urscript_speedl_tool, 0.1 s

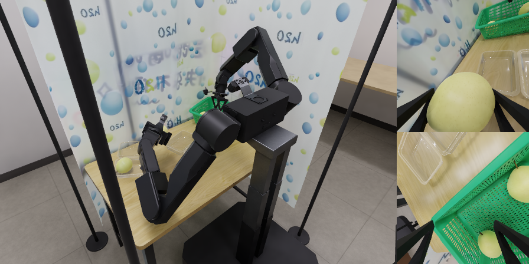R 120 695 1279, -11 93 -36, -23 33 92, 93. L -197 681 1004, 6 40 91, 88 41 -24, 87. Camera 864, 0 56 83, 100 0 0

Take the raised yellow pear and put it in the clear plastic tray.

speedl(in_tool([-0.113, 0.063, 0.009, -0.27, -0.67, 0.12]), a=5) # right
rq_move(16) # right
speedl(in_tool([-0.068, -0.028, -0.042, 0.23, -0.29, -0.67]), a=5) # left
rq_move(52) # left
